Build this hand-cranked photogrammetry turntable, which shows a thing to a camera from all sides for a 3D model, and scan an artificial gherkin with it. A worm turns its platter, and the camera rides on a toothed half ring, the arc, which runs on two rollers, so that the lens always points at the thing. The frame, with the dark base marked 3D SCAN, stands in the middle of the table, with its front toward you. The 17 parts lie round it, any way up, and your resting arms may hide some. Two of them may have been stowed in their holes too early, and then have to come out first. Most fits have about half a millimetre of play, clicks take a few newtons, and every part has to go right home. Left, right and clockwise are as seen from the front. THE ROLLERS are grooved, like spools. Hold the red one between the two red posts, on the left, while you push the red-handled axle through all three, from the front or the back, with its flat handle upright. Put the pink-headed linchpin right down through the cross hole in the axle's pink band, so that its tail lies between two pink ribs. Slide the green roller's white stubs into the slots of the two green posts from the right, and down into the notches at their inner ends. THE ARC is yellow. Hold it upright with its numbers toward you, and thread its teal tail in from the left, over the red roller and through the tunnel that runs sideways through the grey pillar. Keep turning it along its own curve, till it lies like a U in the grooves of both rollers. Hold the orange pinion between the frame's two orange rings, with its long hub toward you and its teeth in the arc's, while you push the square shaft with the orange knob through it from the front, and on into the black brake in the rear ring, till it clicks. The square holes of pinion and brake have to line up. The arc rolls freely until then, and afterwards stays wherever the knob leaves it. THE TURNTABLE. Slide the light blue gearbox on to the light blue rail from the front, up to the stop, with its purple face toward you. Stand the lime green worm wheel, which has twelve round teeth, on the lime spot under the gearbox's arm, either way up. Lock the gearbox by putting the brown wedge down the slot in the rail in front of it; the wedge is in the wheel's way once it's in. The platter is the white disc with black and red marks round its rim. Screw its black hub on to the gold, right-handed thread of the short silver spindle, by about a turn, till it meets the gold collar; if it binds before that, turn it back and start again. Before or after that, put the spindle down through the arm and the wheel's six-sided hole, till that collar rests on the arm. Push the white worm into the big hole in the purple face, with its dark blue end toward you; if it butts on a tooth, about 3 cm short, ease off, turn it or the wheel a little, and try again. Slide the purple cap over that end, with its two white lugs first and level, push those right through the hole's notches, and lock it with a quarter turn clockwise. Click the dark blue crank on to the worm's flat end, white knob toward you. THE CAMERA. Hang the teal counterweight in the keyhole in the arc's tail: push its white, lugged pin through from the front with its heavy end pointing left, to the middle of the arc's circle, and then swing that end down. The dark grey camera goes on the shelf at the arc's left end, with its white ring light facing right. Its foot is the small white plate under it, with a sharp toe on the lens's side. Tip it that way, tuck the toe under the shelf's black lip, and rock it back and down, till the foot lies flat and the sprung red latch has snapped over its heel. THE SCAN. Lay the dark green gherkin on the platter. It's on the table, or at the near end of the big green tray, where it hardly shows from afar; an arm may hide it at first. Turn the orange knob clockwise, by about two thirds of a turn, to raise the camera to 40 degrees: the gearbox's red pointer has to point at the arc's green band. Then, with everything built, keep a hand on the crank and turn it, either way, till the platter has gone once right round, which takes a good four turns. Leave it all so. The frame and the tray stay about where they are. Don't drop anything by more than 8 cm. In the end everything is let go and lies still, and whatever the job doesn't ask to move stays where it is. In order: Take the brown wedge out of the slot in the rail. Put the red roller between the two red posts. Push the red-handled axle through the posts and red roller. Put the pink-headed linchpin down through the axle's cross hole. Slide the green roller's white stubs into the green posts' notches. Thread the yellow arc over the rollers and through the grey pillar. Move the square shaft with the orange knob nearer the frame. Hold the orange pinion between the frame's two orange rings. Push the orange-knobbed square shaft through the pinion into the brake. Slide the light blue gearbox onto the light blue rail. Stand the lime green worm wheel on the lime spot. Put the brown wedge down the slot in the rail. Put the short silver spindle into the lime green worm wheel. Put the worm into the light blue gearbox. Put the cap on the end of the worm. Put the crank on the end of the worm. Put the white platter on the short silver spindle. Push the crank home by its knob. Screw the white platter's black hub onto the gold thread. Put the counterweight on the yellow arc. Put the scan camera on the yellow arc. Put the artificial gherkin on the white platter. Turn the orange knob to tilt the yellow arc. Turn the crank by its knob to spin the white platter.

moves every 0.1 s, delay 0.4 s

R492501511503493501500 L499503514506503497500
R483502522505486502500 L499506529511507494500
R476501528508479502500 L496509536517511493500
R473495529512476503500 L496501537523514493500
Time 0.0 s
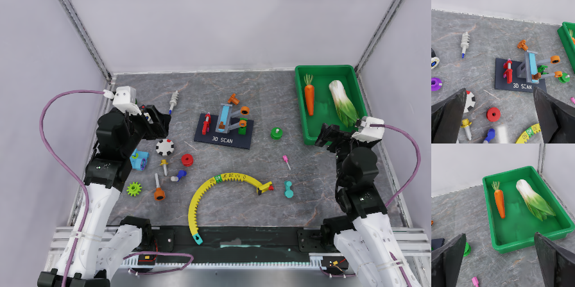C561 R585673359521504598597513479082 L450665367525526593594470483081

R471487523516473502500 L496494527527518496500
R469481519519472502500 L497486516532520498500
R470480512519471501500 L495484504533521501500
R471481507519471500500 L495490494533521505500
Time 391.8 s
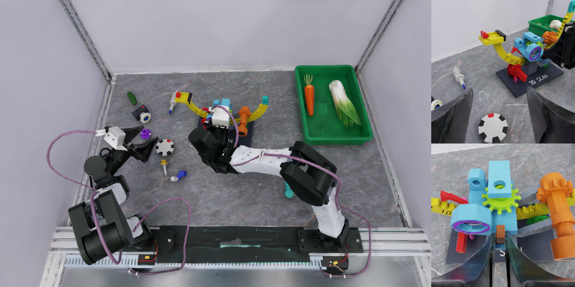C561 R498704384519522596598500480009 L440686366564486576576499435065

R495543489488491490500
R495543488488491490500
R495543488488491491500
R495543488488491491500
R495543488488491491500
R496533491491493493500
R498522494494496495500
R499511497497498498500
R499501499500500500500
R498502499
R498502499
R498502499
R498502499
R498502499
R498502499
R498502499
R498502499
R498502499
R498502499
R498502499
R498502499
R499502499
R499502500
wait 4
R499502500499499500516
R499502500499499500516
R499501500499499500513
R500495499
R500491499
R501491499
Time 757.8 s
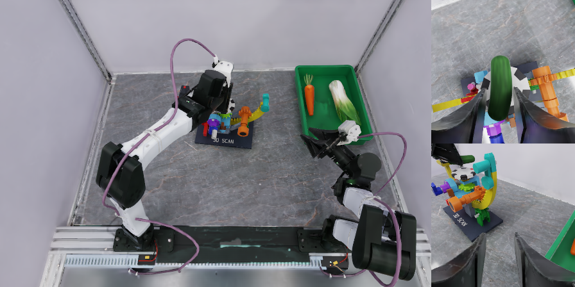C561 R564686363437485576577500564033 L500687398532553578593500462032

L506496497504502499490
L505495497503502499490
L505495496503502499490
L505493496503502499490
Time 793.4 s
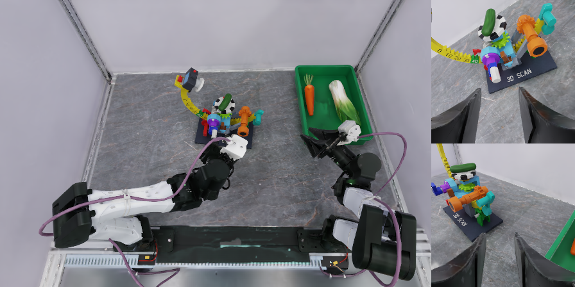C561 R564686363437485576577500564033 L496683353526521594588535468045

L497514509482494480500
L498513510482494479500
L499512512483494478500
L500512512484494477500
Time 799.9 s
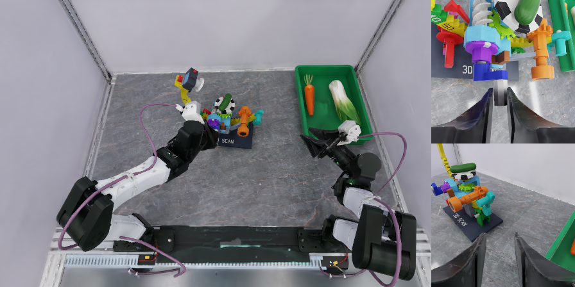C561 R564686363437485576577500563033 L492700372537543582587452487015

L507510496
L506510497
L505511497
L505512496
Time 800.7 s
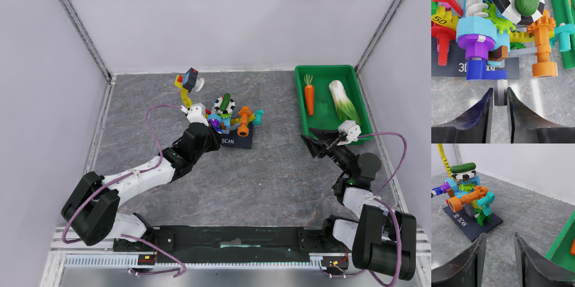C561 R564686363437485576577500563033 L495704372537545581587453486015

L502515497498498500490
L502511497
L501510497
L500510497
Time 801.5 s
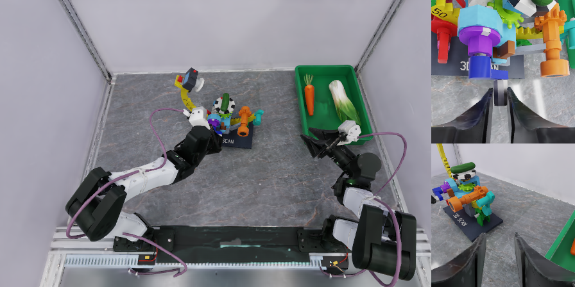C561 R564686363437485576577500563033 L495708372536545582588454487015

L496514498
L494515499
L493516499
L492514499498500499490
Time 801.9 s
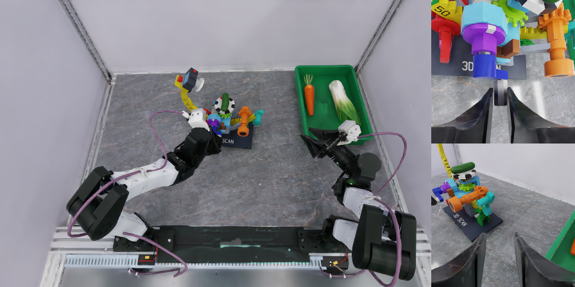C561 R564686363437485576577500563033 L494709372535544583588454487015

L492513499
L490512500
L490512500
L488511500
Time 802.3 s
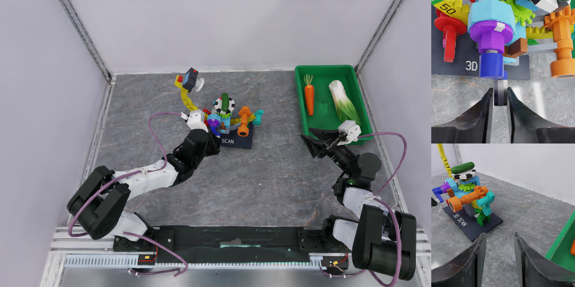C561 R564686363437485576577500563033 L493711372535544583588454488015

L500500500500500500490
L500500500
hold
hold
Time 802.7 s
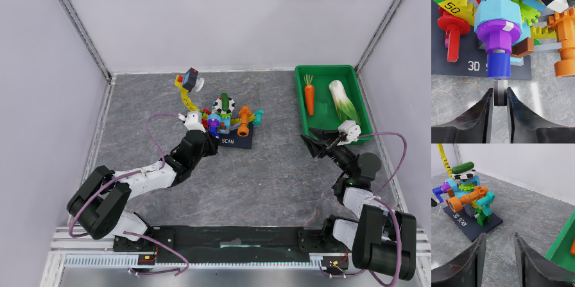C561 R564686363437485576577500563033 L492712373537543583586451487015

L498502500
L495504500499499502490
L493506500499498502490
L491508501499497503490
L489510501498497504490
L487511501498497504490
L485510501498497504490
L482509502499497503490
L480507503499497503490
L480505503499496502490
L483505503499496502490
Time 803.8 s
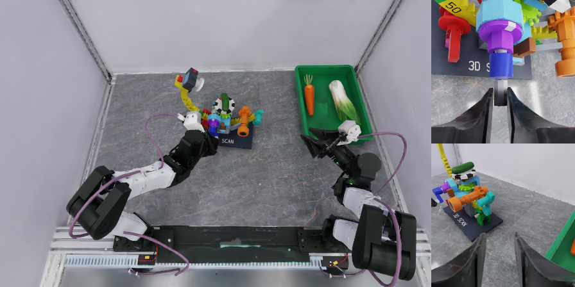C561 R564686363437485576577500563033 L491712373537543583586452487015

L483502503500496502490
L482499504500496501490
L481497504501496501490
L481495505501496501490
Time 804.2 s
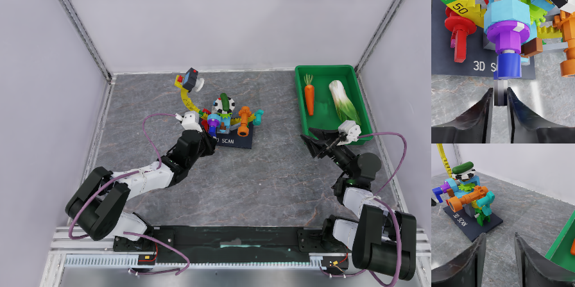C561 R564686363437485576577500563033 L489713373537543582587452486015

L483494505501496501490
L485492505501496500490
L486489505502496500490
L486487505502497499490
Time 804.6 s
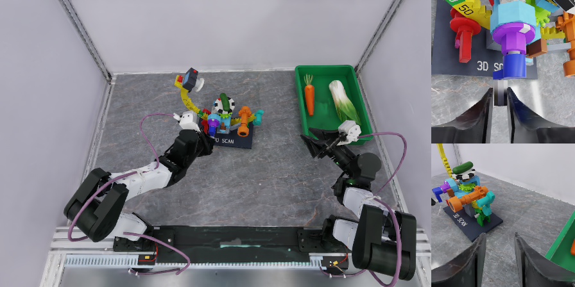C561 R564686363437485576577500563033 L487713373537543582587452486015

L487485505503497499490
L489484505503497498490
L491483505503498498490
L493481505503498498490
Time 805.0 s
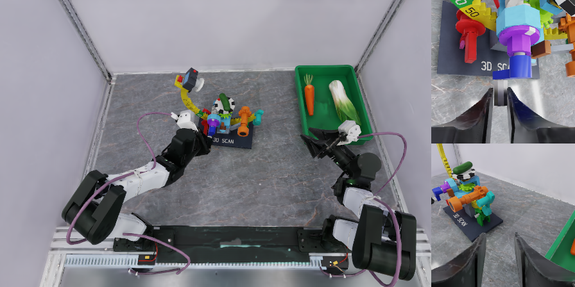C561 R564686363437485576577500563033 L485712373537544582587452487015

L494479505503498498490
L496478505503499498490
L497478505503499498490
L499477504503500497490
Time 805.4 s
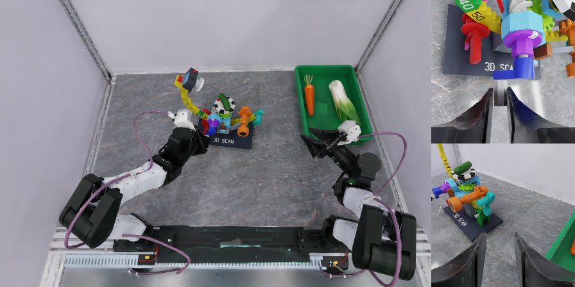C561 R564686363437485576577500563033 L483711373537544582587452487015

L501475503504500497490
L503474503504501497490
L504474503504501497490
L506473502504501497490
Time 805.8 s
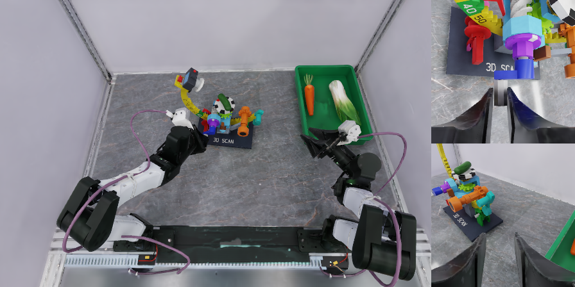C561 R564686363437485576577500563033 L482709373536544582587452488015

L508472501504502496490
L510471501504502496490
L511471501504502495490
L512470501504502495490
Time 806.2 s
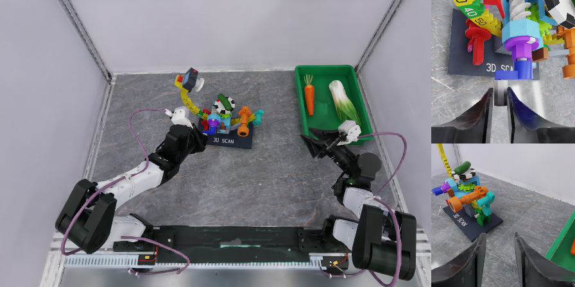C561 R564686363437485576577500563033 L482708373535545582587453488015

L512471501505502495490
L515470500505503494490
L517471499505503494490
L520471498504504494490
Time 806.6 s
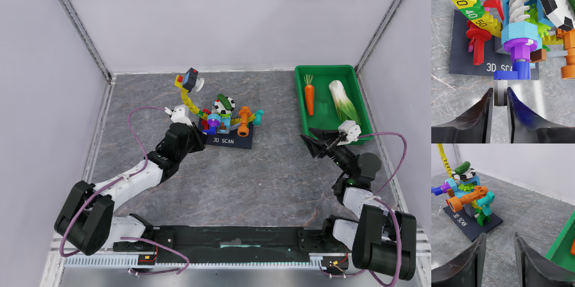C561 R564686363437485576577500563033 L482706373535546582588454489015

L522471498504504494490
L524472497504505493490
L527473496504505492490
L529474495504506492490
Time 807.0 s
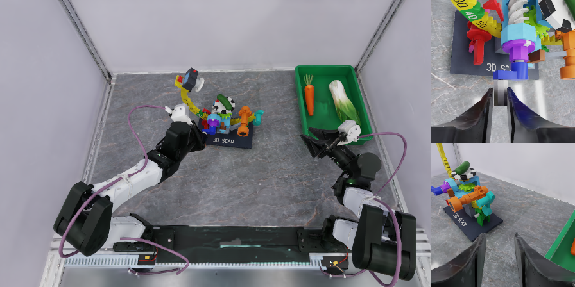C561 R564686363437485576577500563033 L482705373533547582589455490015

L531475495503507491490
L533477494503507491490
L535480494502508490490
L537482493502508490490
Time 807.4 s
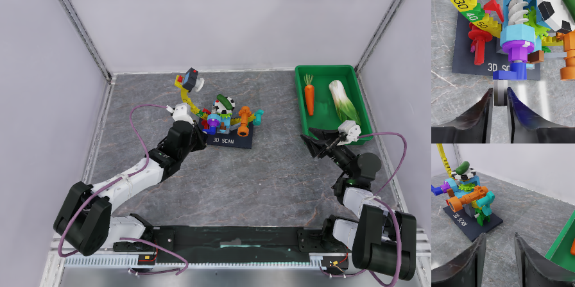C561 R564686363437485576577500563033 L482704373530548582590458492015

L540484493501508490490
L540485493501509489490
L541487492500509488490
L500500500500500500490
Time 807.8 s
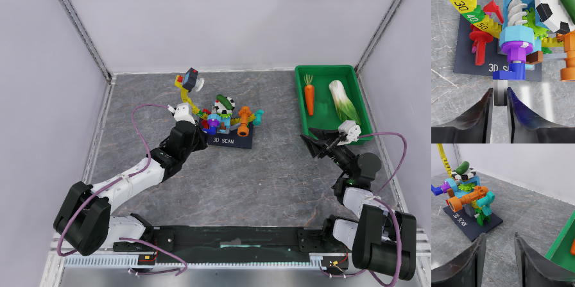C561 R564686363437485576577500563033 L482704373527548583592461493015

L500500500
L502499499
L504499498
L505496498500502496490
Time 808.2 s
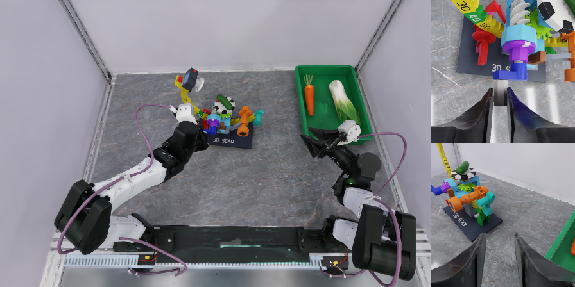C561 R564686363437485576577500563033 L482705373524549584593464494015

L506493499501502495490
L507490500501503493490
L507487500502504491490
L508484501502504490490
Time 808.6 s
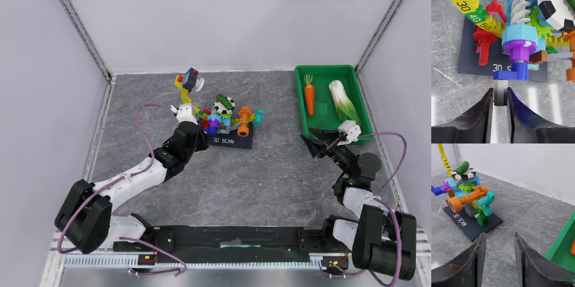C561 R564686363437485576577500563033 L482705373524549584594465493015

L509481501503504489490
L510480501504504489490
L511479502504504488490
L512477502505504487490
L513476502505505486490
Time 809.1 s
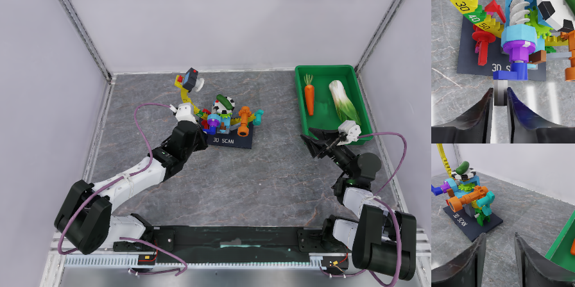C561 R564686363437485576577500564033 L482704373527549583593463492015

L514474503505505485490
L514473503506505485490
L514474503506504485490
L513476503505503486490
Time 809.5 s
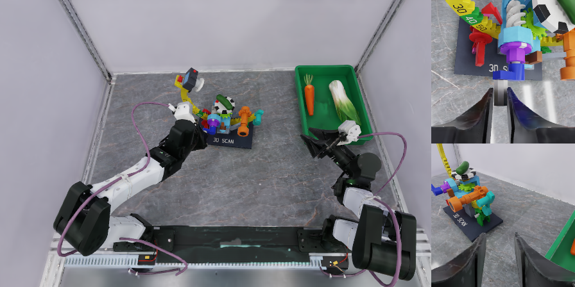C561 R564686363437485576577500564033 L482703373530548582591461490015

L512478502505503488490
L511481501504502491490
L510482501503501493490
L511482500503501493490
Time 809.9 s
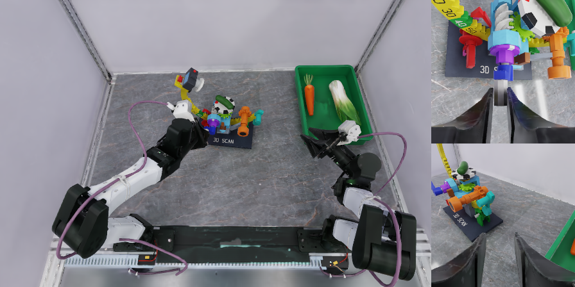C561 R564686363437485576577500564033 L485699373538544581587454485015

L513481499503501493490
L512480500503500494490
L514481499503501494490
L514483498502501495490
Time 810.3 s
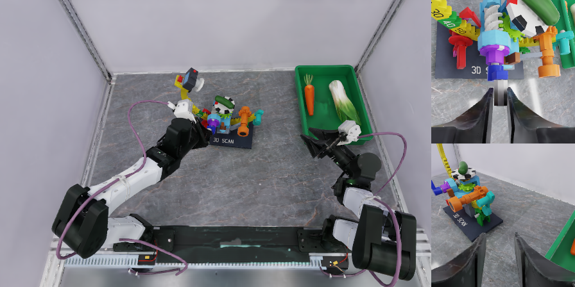C561 R564686363437485576577500564033 L486699373540543581586451484015

L515484498501501495490
L517484497501501495490
L516485496501501495490
L516487496501501495490
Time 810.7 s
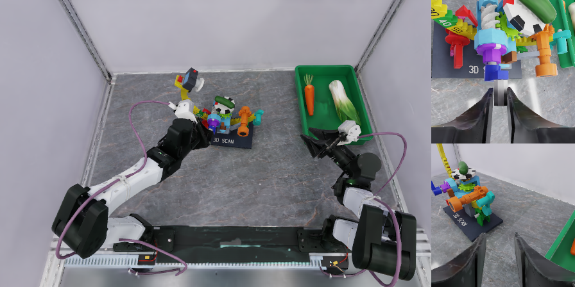C561 R564686363437485576577500564033 L487698372540543581586451483015

L517488495500502495490
L518490494499502495490
L519492493499503495490
L519494492499503495490
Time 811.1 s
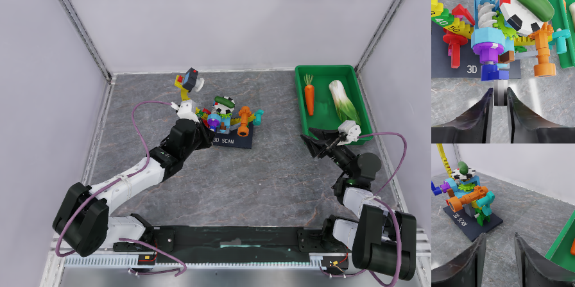C561 R564686363437485576577500564033 L489698372539543581586452484015

L518496492498503495490
L519498491498503496490
L518500491497503496490
L518501490497503496490
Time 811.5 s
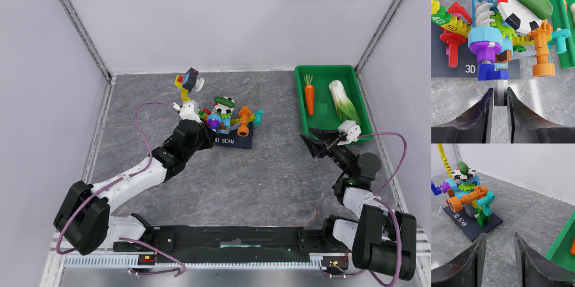C561 R564686363437485576577500563033 L490699372538544582587453485015

L517503490497503496490
L517504489497503497490
L516506489496504497490
L515508489496504497490
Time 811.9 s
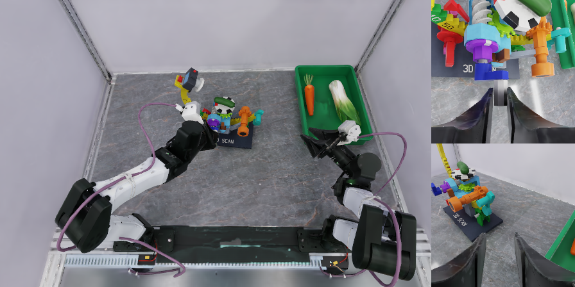C561 R564686363437485576577500563033 L492700371538544582587453485015

L514510489496504497490
L514511488495503498490
L513513488495503498490
L512514488495503498490
